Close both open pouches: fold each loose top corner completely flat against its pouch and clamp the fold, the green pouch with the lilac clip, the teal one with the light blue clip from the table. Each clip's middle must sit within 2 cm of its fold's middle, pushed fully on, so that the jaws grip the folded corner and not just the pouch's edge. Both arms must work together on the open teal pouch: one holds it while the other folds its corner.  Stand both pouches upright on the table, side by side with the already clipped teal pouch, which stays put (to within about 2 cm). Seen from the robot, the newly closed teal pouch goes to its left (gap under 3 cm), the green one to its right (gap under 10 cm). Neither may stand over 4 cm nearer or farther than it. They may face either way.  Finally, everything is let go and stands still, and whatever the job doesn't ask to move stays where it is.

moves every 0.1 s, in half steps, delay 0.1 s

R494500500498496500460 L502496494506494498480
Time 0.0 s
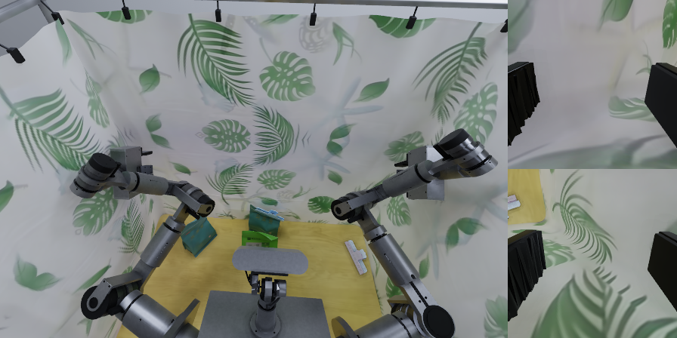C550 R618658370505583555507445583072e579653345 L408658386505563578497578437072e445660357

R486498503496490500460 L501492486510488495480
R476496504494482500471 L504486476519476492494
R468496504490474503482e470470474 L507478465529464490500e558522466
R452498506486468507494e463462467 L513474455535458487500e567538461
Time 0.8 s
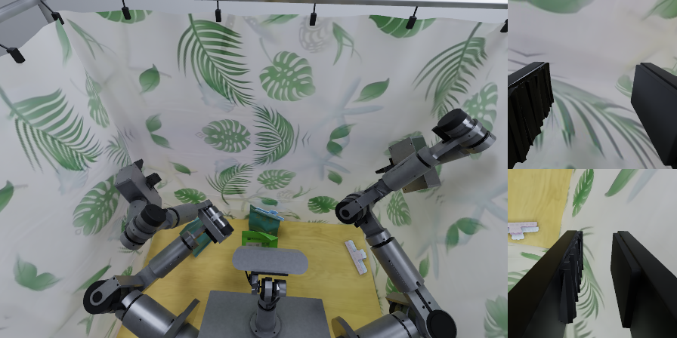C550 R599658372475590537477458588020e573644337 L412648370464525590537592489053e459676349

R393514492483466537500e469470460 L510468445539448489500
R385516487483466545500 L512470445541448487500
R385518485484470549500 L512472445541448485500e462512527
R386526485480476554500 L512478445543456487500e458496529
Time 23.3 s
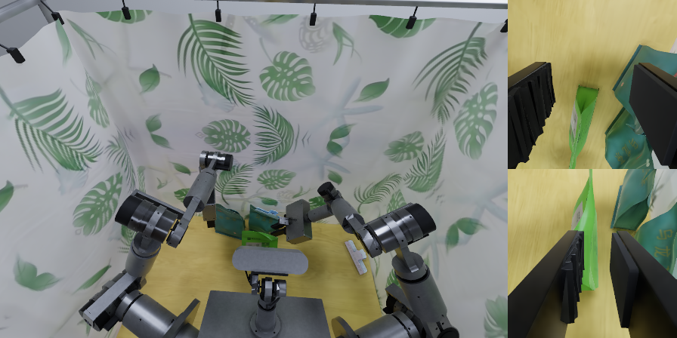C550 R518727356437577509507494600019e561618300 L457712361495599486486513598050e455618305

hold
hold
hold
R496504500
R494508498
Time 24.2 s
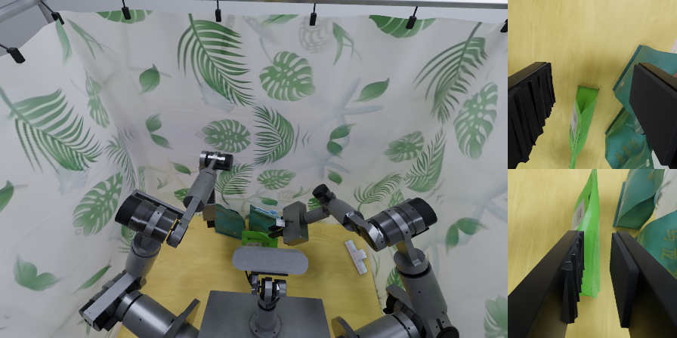C550 R515731356437578508507495600019e563618303 L457712361495599486486513598050e455618305

R482520499
R484520499
R486518499e512504525
R488514501e518502525
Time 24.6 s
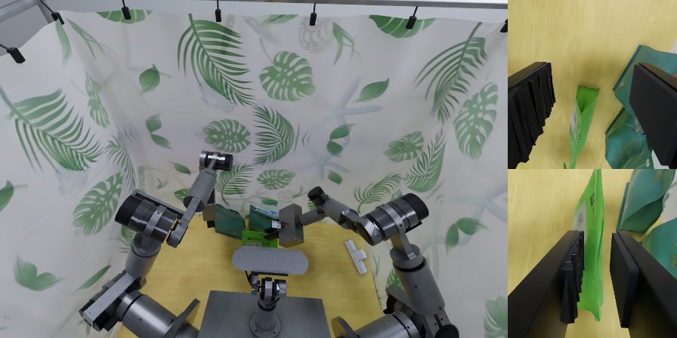C550 R511735355438578507506496600019e563620307 L457712361495599486486513598050e455618305

R492508501
R496506498
R498504500
Re509500509
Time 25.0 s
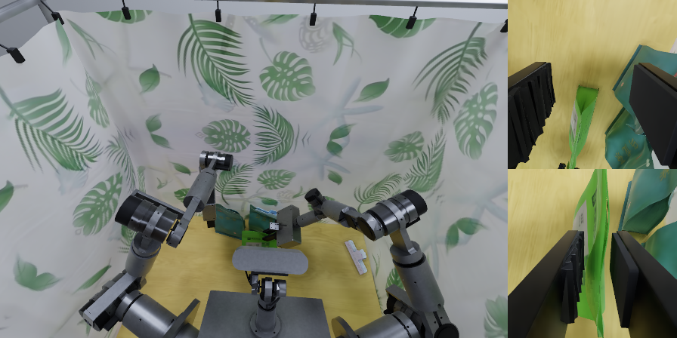C550 R510737355437578507506496600019e564620309 L457712361495599486486513598050e455618305

Re509498507
hold
hold
hold
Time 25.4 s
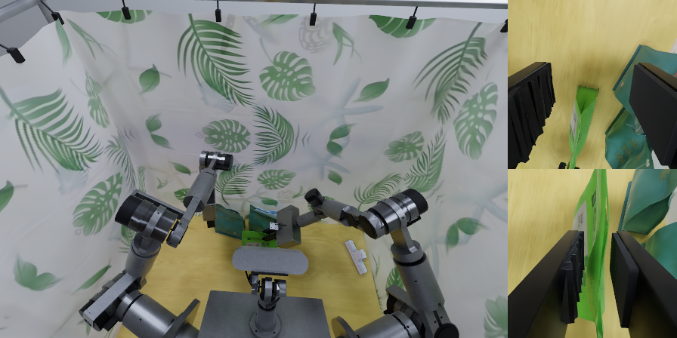C550 R510737356437578507506496600019e565620310 L457712361495599486486513598050e455618305

R500498500500498500482
R500500500500498500482
hold
hold
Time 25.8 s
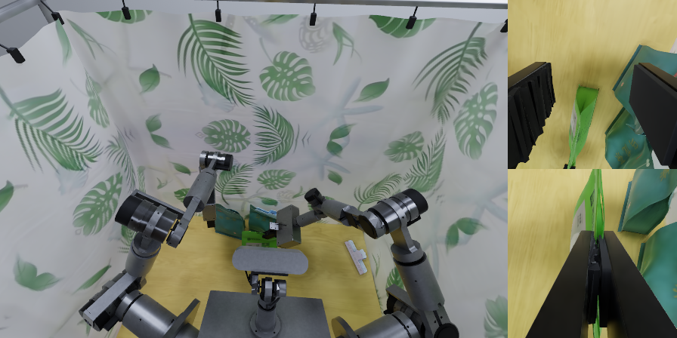C550 R510737356437578507506496600002e565620310 L457712361495599486486513598050e455618305

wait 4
R500488500500504500500
R500478500498506502500
R508470497495528508500
R518468497491550511500
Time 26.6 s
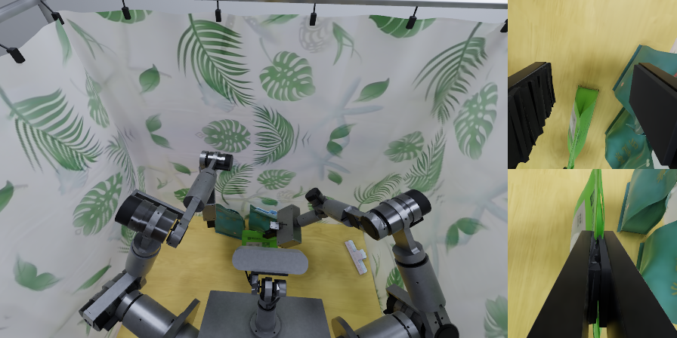C550 R511734356436576512515498599001e567617307 L457712361495599486486513598050e455618305

R524472496489558515500
R526480496487562517500e532470469
R550492494495538510500
R572498495506510502500
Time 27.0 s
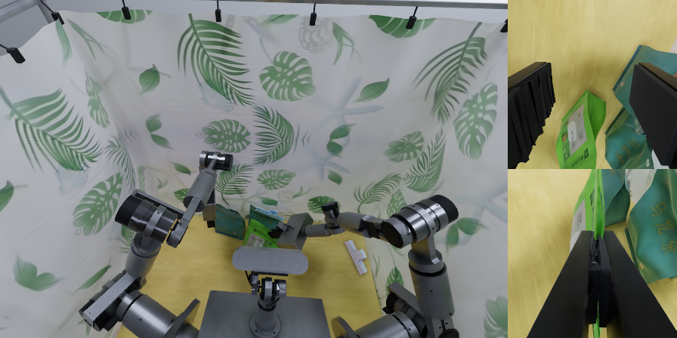C550 R517729354437571530550507587001e573612303 L457712361495599486486513598050e455618305

R603506506517482491500
R623514503525458484500
R625518510523458482500
R622516517519462485500e532516548
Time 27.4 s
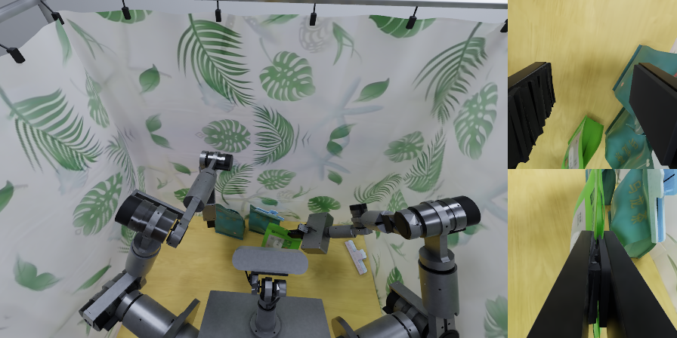C550 R542732355437573527527488596001e580612307 L457712361495599486486513598050e455618305

R596510553501492490500e509522541
R571508589484524495500
R549504593482528501500
R539504587482528501500
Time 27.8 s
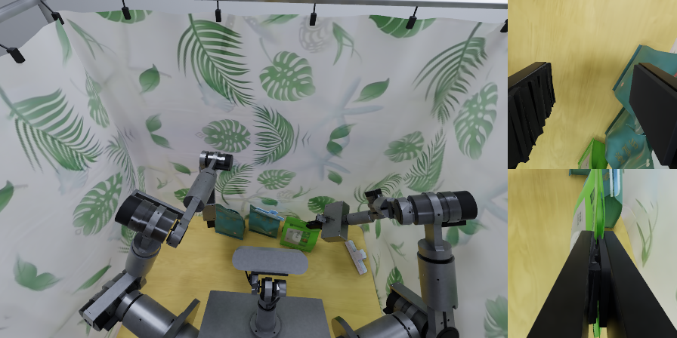C550 R558733371441576527532492594001e582616316 L457712361495599486486513598050e455618305

R524506552490516501500e484524525
R511512517e489516515
R504514506
R500512502
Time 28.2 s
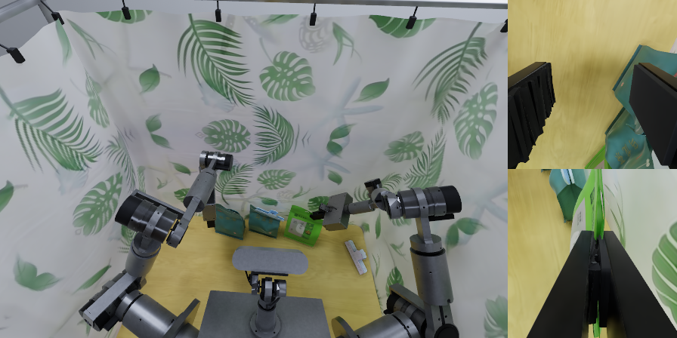C550 R562735377443578527539496592001e581620321 L457712361495599486486513598050e455618305

R500508500
R500506500
hold
hold
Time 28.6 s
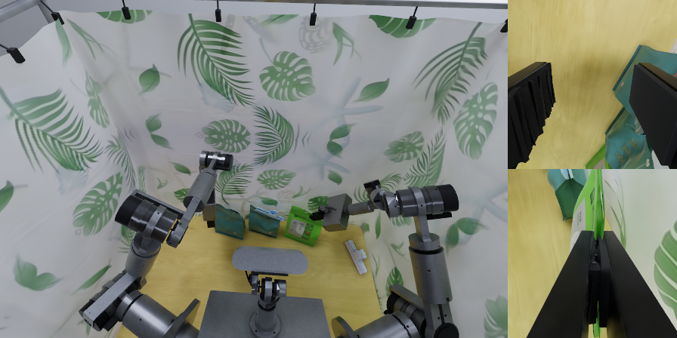C550 R562737378443578527539496592001e582621322 L457712361495599486486513598050e455617305

hold
hold
R500500500500502500540 L508498497498504494508
R500500500500502500540 L518498497497506486508
R504496498500500500540 L536498493494512474500
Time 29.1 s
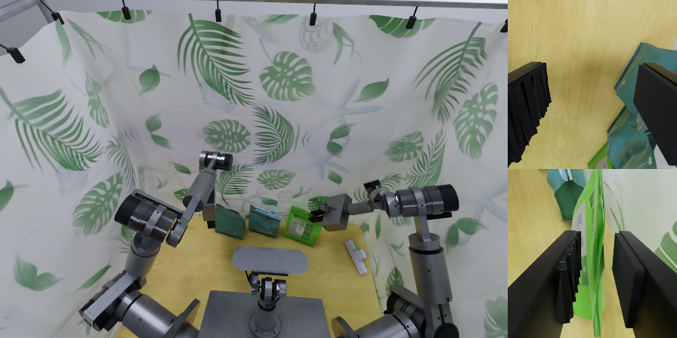C550 R562736378443577528539496592041e582620322 L459712361499599485489515598058e452616306

R506492498500500500522 L551496488491516465500
R519482490500500496500 L569496483490516453500
R533474483500498494500 L583496478490516447500
R558468471501492484500 L596496475492512444500e449486536
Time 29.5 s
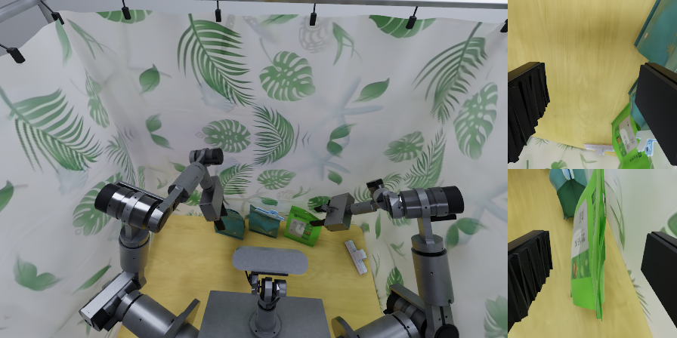C550 R565733376444579527538496592063e582618318 L474711358530593477508522597058e442612313

R577468462500488474500 L602498476494506444500e459496539
R595472453501482466500 L607502480498504444500
R610478445501478458500 L611504479500502446500
R604498450500476454500e442510470 L611506479502502450500
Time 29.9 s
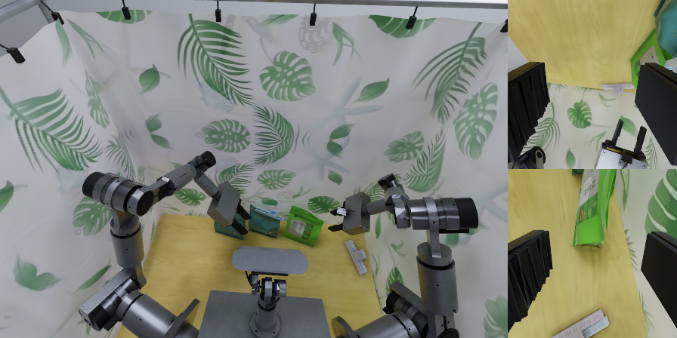C550 R586728365463591520523488597063e577615310 L498711354565572474521516597058e433612322

R599518452498476452500e437524485 L611508483506502451500
R585550461494478452500 L597510481509504459500
R570578469492478452500 L585512481509504465500
R560604469490478451500 L559508487506502475500
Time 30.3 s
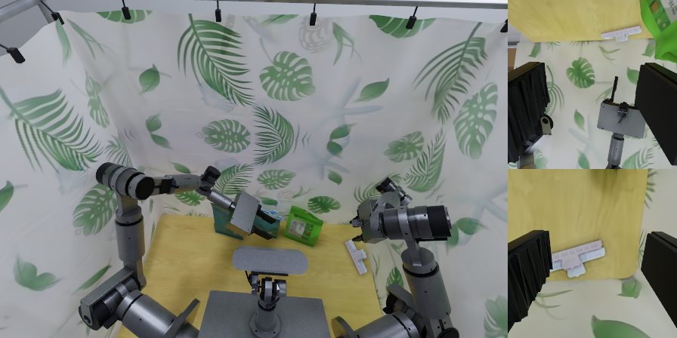C550 R605737357495599514501486599063e564622309 L520713350584549477527500596058e429618334

R552616474488478451500 L535506491503500486500
R542610477489480457500 L518502497501500492500
R537596479491482463500e452582530 L504502498
R527564486494488472500e475552520
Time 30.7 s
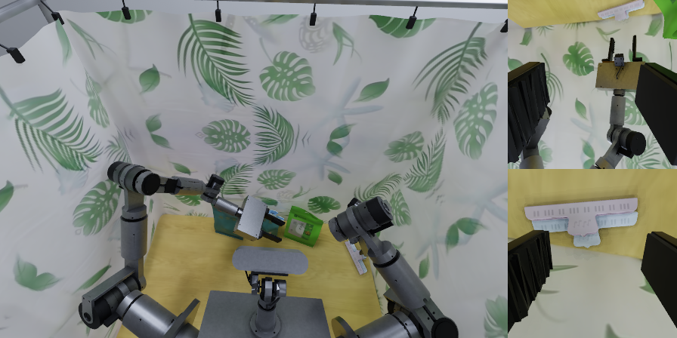C550 R615759353527596509482496598063e552638316 L524714349587543477526497596058e429622340

R513542487495494484500
R508520493497498492500
R504506496
Re506494502
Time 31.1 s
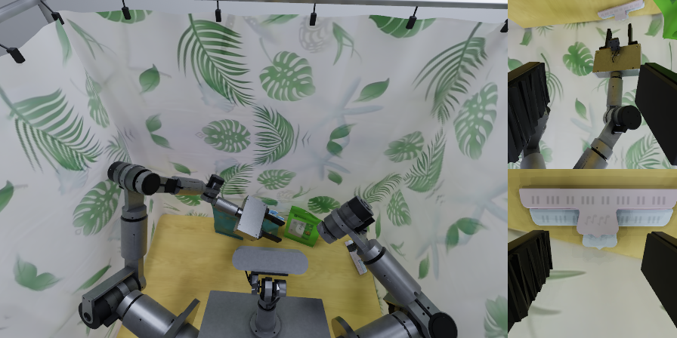C550 R617765351534594507479500598063e548645318 L524714349587543477526497596058e429622340

Re506492504
hold
hold
hold
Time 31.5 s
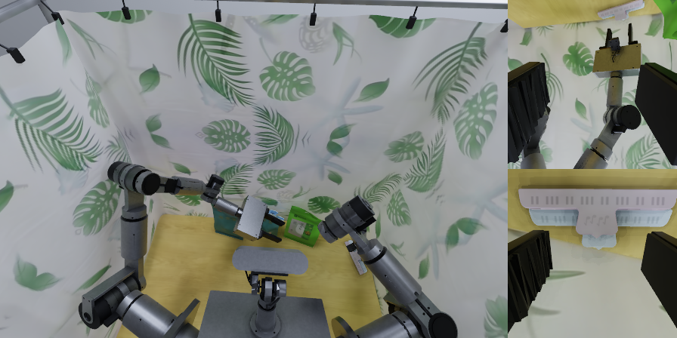C550 R617765351534594507479500598063e549644319 L524714349587543477526497596058e429622340

hold
R500504500
R502508500
R506516500e524490522
R508524499e530492530
